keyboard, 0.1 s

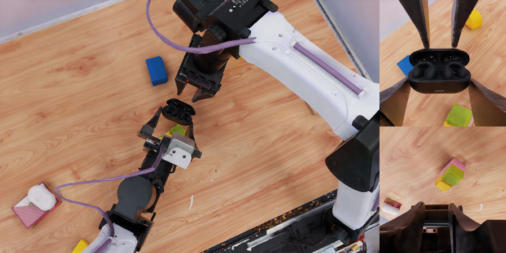R -2 608 243, -26 96 4, 90 26 -35, 31. L -30 626 187, 38 0 92, 89 28 -37, 68. Camera 755, 0 96 26, 100 0 0

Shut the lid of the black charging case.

R> s1 x1 L> x13
